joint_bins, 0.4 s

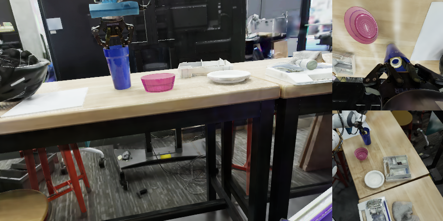R joints 17 30 14 -73 -22 113 53, 701 304 132, 28 -10 -96, 31 95 -1, 45. Camera -78 578 173, 82 -48 -32, -53 -85 -8

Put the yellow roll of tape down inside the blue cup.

148 93 117 55 53 181 205 15
